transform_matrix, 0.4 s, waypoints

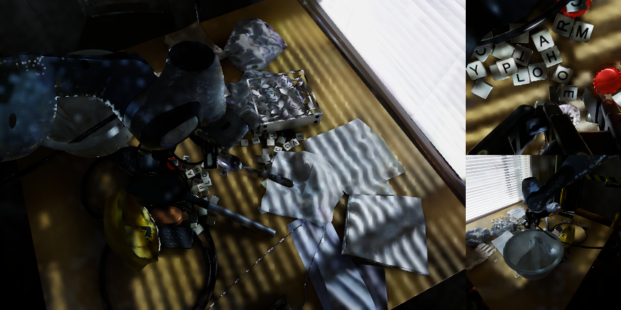R 710 -102 26, 0 0 -100, 72 69 0, 34. Camera 465 -397 768, 34 31 -89, 64 -77 -3
matrix: -0.693 0.721 0.003 0.710 0.721 0.693 -0.003 -0.102 -0.005 0.000 -1.000 0.026; gripper: 0.034

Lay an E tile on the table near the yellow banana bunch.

matrix: -0.655 0.756 0.014 0.712 0.756 0.655 -0.002 -0.101 -0.010 0.009 -1.000 0.028
